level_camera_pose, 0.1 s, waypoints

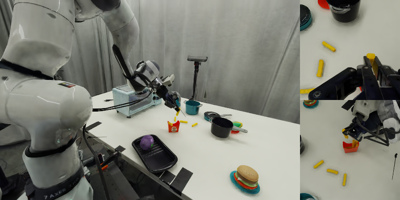R 159 353 738, 68 71 -20, -31 3 -95, 10. Camera 513, 0 37 93, 100 1 0
R540588434568571480469503405010

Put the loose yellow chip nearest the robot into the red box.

R539592437570569481471502404000
